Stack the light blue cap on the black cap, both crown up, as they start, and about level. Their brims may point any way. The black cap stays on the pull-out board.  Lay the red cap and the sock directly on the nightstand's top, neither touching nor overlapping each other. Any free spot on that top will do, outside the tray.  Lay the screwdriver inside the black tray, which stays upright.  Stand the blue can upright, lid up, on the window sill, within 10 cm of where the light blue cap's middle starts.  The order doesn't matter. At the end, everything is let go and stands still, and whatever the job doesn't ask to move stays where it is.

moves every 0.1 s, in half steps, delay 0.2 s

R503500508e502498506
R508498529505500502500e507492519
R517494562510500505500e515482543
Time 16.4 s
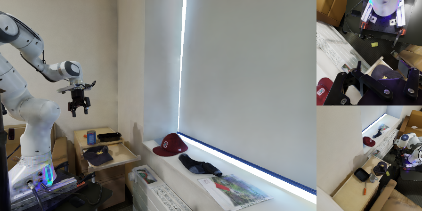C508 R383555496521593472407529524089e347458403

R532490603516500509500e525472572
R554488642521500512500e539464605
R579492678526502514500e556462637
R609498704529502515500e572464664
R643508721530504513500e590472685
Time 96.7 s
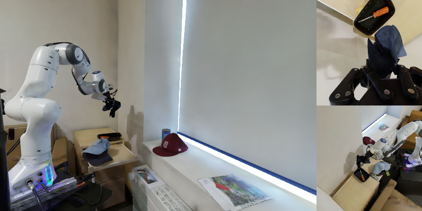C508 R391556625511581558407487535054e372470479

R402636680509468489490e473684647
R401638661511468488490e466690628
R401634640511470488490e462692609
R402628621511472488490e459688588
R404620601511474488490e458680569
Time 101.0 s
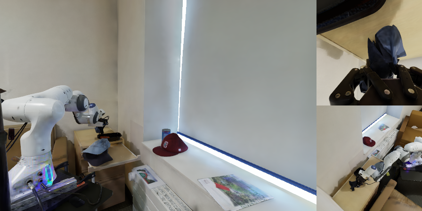C508 R354614665497572570400500496053e360535512

R504574480494500500490
R505576477493500498490
R505580477493500498490
R505578477491500499490
R505574477491500499490
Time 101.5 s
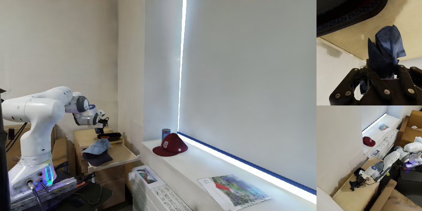C508 R354616665497571571400499496053e360537512

R505572477490498497490
R505570477490498497490
R504570475490498497490
R504570475490498497490
R504568475490498497490
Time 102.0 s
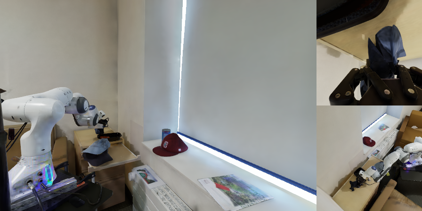C508 R354617665497570571400499497053e360538512

R504568475490498497490
R504568475490498497490
R504568475490498497490
R504568475490498497490
R504568475490498497490
R504568475490498497490
R504568475490498497490
R500500500500500500490
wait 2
R499506496
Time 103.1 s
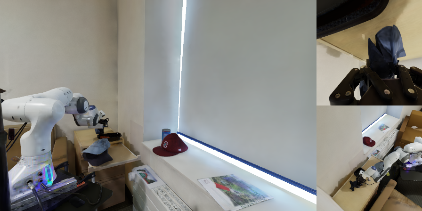C508 R354616665497570571400499497053e360539511

R499506496
R499506496
R499506496
R499506496
R499506496
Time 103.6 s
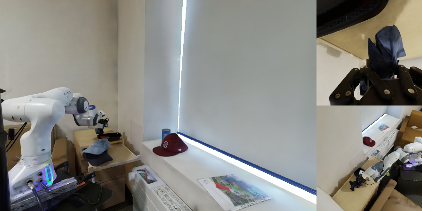C508 R354616665497570571400499497053e360539511

R499506496
R499506496
R499506496
R499506498
R499506498
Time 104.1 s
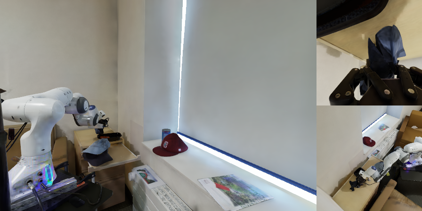C508 R354616665497570571400499497053e360539511

R501506497
R501506497
R501506497
R501504497
R501504497
R501504497
R501504497
R501504497
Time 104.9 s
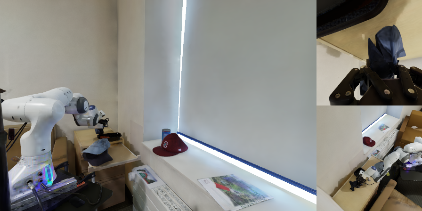C508 R354616665497570571400499497053e360539511

R501504497
R501504497
R501504497
R501504497
R501504497
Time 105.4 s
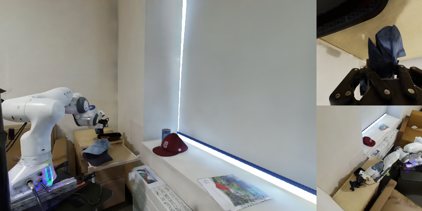C508 R354616665497570571400499497053e360539511

R501504497
R501504497
R501504497
R501504497
R502506489498510505490
R504508480498522511490
R507510470496534518490
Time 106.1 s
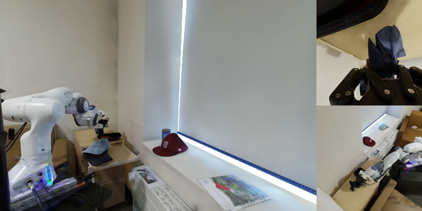C508 R353616665497570571400498497053e359538511

R510512463495540521490
R513510466493530515490
R517512464492530513490
R520512466492528513490
R520514466493530515490
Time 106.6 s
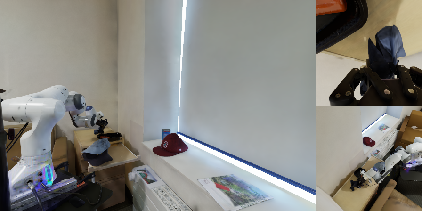C508 R353617662502570571402488515053e354534511

R513512470495522510490
R504494480498520511490
R496474489502520512490
R491462493505522513490
R489458498504518511490
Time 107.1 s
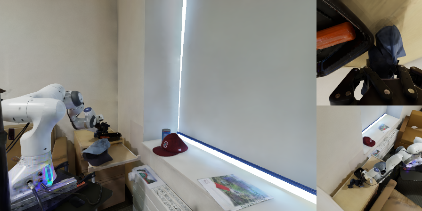C508 R357625655507575566406482530053e351531511

R486460503505512509490
R486460507506506504490
R489462510506504504490
R489462510505502502490
R487464511505502502490
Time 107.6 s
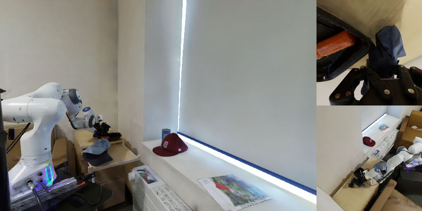C508 R357624653510575565410479537053e349528510

R487468511
R488478508
R492490503
hold
R504504499
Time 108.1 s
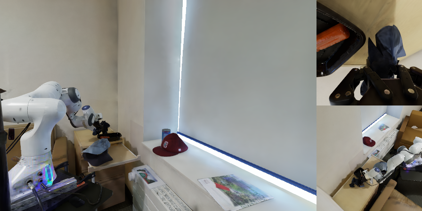C508 R355619655509574567410477538053e348527510

R504504501
hold
hold
hold
hold
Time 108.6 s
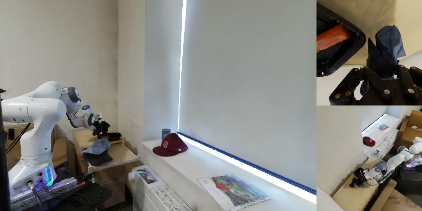C508 R356619655510574567410477538053e348527510

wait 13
R498504501
R498504501
R498504501
hold
hold
hold
hold
hold
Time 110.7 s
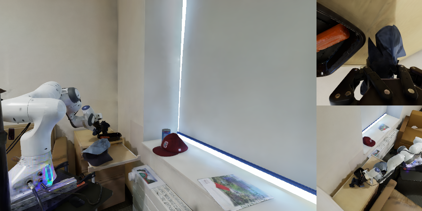C508 R355619655509574567410477538053e348527510

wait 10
R498510505499494498490
R497520510501490496490
R498520511501490496490
R499522515500486494490
R498520518499484492490
R496516520499482492490
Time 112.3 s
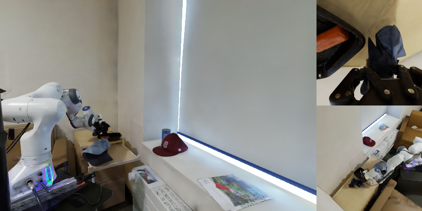C508 R355622655508574567409477535053e349530510

R498514518499484492490
R497514516499484492490
R495514517499482490490
R493516517497480491490
R494514515497482491490
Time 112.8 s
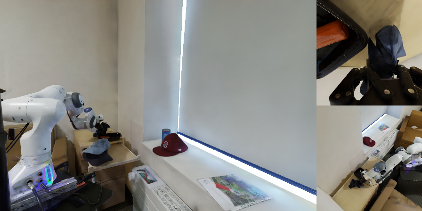C508 R355624658504573568406480528053e353535511

R495512510495488493490
R496510506496492495490
R494508502496494495490
R492508501494494496490
R494508500494494496490
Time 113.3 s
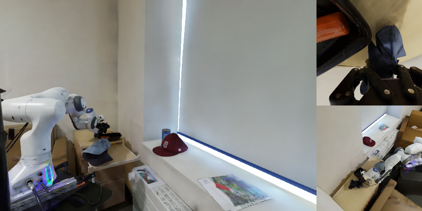C508 R355625660502572569404481523053e355539511

R496506499497496497490
R497504499
hold
hold
hold
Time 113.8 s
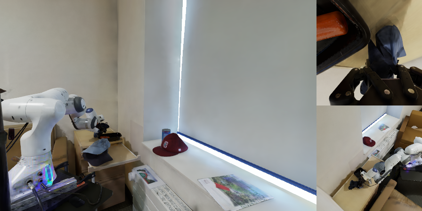C508 R354625660502573568404483521053e355540511

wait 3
R501502497498500501536
R501500497498500501536
R502500499498500501536
R500498500500500500528
R500498500500500500519
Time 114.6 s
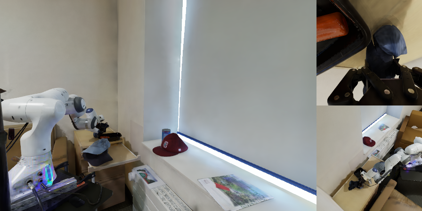C508 R354626660502574567404484521069e355540511

R498496501500500500510
R499472490
R498446477
R498422469
R498404458
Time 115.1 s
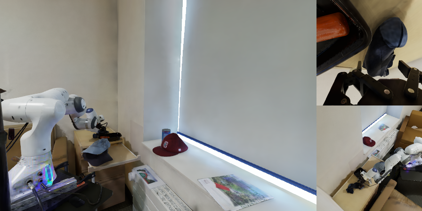C508 R354625660502573568404483521089e355537511

R498426458
R499452460
R500480464
R502496470
R504500475
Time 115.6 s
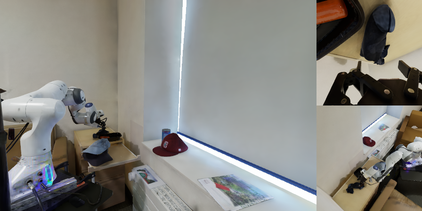C508 R353613658501574568404483520089e355525511

R504496480
R502498482
R505502483
R504508486
R506510492
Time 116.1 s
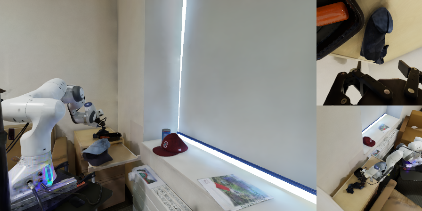C508 R353611656501573568403483520089e354521510

R505508496
R503506501
R501502504
R502500506
R502498506
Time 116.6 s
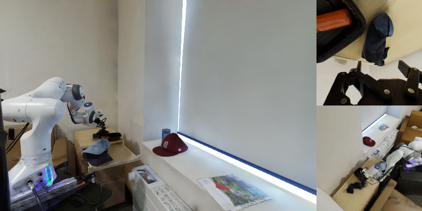C508 R354613654502574567404484521089e354519510

R502498506
R500500506
R499500504
R498500505
R498500505
R499500504
R499502504
R501502504
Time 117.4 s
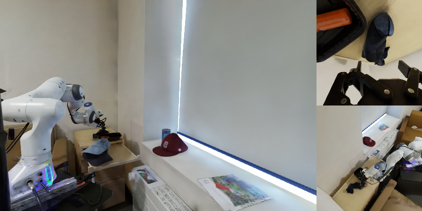C508 R354612655502574567404484521089e354519510

R501504502
R501504502
R501504502
R528502496497502499500e513496500
R605492478491508499500e543466496
R705478444480518498500e586424487
R803462391470524500500e632374465
R744460392471518502500e612378463
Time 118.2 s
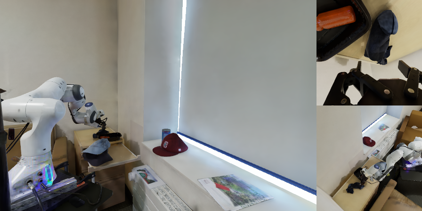C508 R364612655505574567404484525089e359517509

R751444339465514504500e625342433
R730436285461512509500e623320402
R645450314467506509500e586348413
R645444276465504510500e584340388
R617446258465502510500e568344373
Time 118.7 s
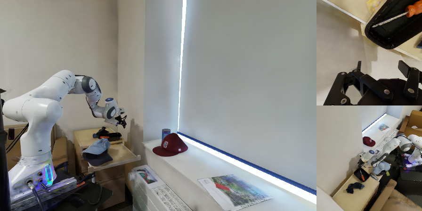C508 R422606633515584552411489544089e380502503

R566460306473498507500e544376396
R551460311475496507500e533386393
R516468351481494507500e514410413
R489478394485492505500e503432435
R472482431491492503500
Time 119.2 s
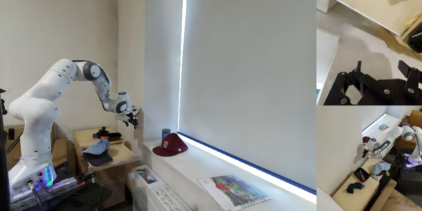C508 R446599602514591539414492550089e392485489

R464488457492492503500
R462490471494492502500
R470490474494492500500
R474490475496492499500
R481488477496494499500
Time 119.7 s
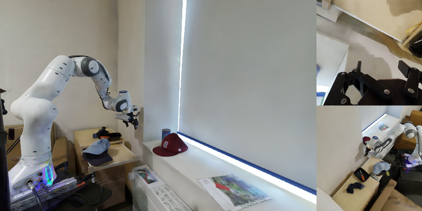C508 R445599597512592537413492549089e392480484

R487490481
R495494487
R500498494
hold
R502506506
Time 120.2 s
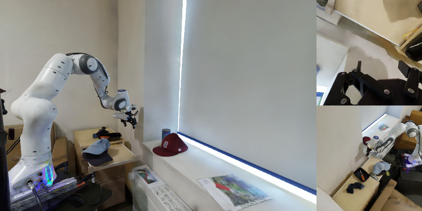C508 R442597593512593535412493547089e391477482

R503504508
R503504508
R503504508
R503504508
R503504508
R503504508
R503504508
R522500501502502499500e509504501
R569490478504506499500e525502487
R639476443508512497500e548496467
R708462398511516494500e569492442
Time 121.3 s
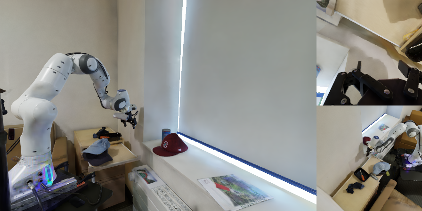C508 R444597592512593535412493547089e394477480

R759450355514522493500e581486421
R691456385513516494500e558486435
R686450365512516492500e550482425
R673444353514516491500e541478422
R675438333513518489500e536476415
